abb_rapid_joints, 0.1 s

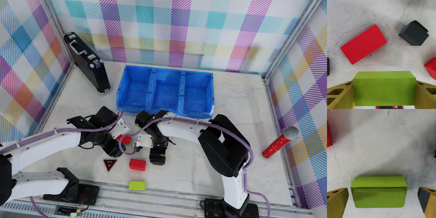R joints 56 114 77 -54 1 -34, 203 -14 28, 1 -2 -100, 100 0 1, 85. L joints -31 68 36 -39 5 7, 195 171 63, 22 -23 -95, -63 -78 5, 63. Camera -128 -44 833, 57 4 -82, 10 -99 2
T_ROB_R: MoveAbsJ [55.8,113.5,76.6,-53.6,1.0,-34.2], vmax, fine, tool0;
T_ROB_R: g_MoveTo 85.4;
T_ROB_L: MoveAbsJ [-30.9,67.9,35.9,-39.4,4.7,6.7], vmax, fine, tool0;
T_ROB_L: g_MoveTo 63.2;

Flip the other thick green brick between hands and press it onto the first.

T_ROB_R: MoveAbsJ [54.4,104.5,74.2,-53.4,-1.8,-33.1], vmax, fine, tool0;
T_ROB_R: g_MoveTo 86.0;
T_ROB_L: MoveAbsJ [-24.3,70.9,44.4,-50.0,18.8,8.7], vmax, fine, tool0;
T_ROB_L: g_MoveTo 56.1;
